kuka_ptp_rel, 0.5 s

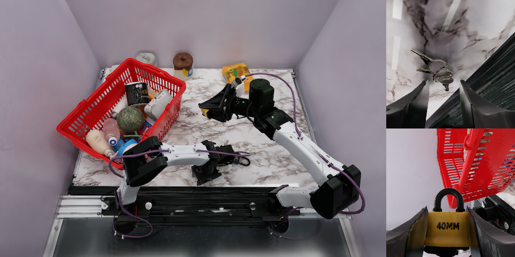R joints 28 75 65 -7 -36 72, 279 -10 319, 40 89 -24, 1 -27 -96, 47. L joints -68 113 75 -52 2 -3, 112 7 13, -4 -2 -100, -91 -42 4, 37. Camera -147 38 932, 49 -1 -87, 0 -100 1

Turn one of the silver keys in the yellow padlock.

R: GRIP(0.1)
L: PTP_REL {A1 0.07, A2 -0.17, A3 0.39, A4 -0.64, A5 -0.13, A6 0.03}
L: GRIP(21.1)
